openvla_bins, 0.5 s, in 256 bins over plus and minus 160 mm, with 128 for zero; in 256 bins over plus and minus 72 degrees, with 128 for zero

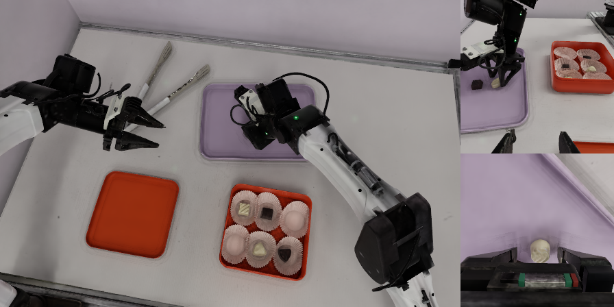R 63 -66 818, -30 -4 95, -77 61 -21, 49. L -155 -38 650, 92 26 30, -14 92 -36, 35. Camera 758, -1 -37 -93

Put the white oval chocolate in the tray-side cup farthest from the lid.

128 128 129 128 128 128 138 128 128 128 128 128 128 98
